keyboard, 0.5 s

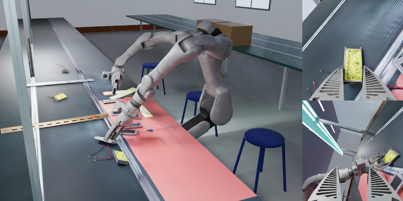R -209 561 1785, 8 -1 -100, -28 96 -3, 86. L -227 786 1549, -59 81 -5, 46 39 80, 55. Camera 815, 0 34 94, 100 0 0

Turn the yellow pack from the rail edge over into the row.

L> a1 r2 x12
